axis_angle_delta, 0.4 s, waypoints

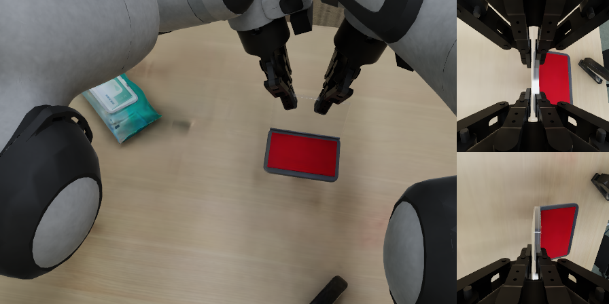R 580 -121 176, -35 25 -90, -93 0 36, 5. L 580 -61 176, -33 -42 -85, -93 -1 36, 5. Camera 115 -35 893, 44 7 -90, 16 -99 0

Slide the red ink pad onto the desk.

right rotation: 0.13 0.51 0.85 0.2; gripper: 0.0
left position: 0.0 0.1 0.0; rotation: 0.01 -1.00 0.00 0.5; gripper: 3.0
